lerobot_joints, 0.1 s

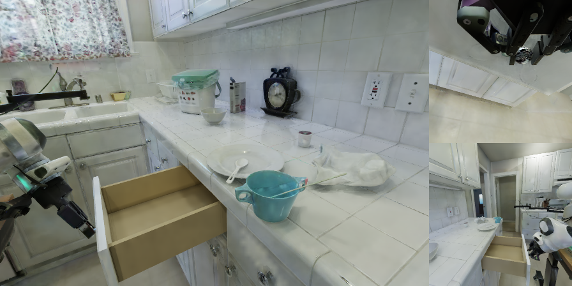R joints -76 -69 133 -155 -40 196 103, 304 83 83, 43 -45 -78, 1 -86 51, 32. Camera 388 -478 495, 45 82 -36, 87 -49 -4
{"j1.pos": -76.4, "j2.pos": -69.4, "j3.pos": 133.2, "j4.pos": -154.5, "j5.pos": -40.4, "j6.pos": 195.6, "j7.pos": 103.4, "grip.pos": 36}

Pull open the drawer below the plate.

{"j1.pos": -76.4, "j2.pos": -69.3, "j3.pos": 133.3, "j4.pos": -154.6, "j5.pos": -40.4, "j6.pos": 195.5, "j7.pos": 103.4, "grip.pos": 0}
